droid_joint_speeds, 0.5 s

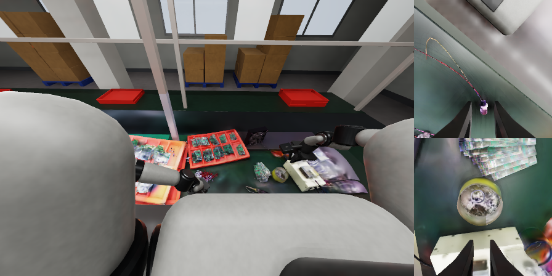R joints -33 92 -50 -115 -2 8 -56, 389 -373 173, 0 10 -100, 100 2 0, 14. L joints -46 43 -101 -107 -37 25 -47, 276 97 14, -3 -1 -100, -65 76 1, 19. Torso joints 660. Base. Camera 63 61 669, 70 -1 -72, 0 -100 1

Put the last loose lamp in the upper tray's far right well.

[0.00, 0.00, 0.00, 0.00, 0.00, 0.00, 0.00, 0.84, 0.01, -0.01, 0.00, 0.01, 0.00, 0.00, 0.00, 0.98, 0.000, 0.000, 0.000, 0.000]
